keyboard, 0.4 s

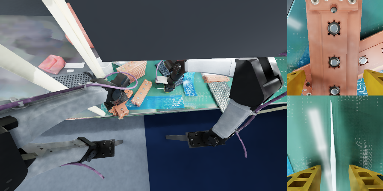R 188 544 322, -14 99 1, 7 0 100, 33. L -141 507 196, -16 96 22, 82 0 58, 76. Camera 557, 4 90 43, 100 -5 0

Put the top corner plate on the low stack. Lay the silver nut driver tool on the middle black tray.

R> r2 x33 L> d1 x41
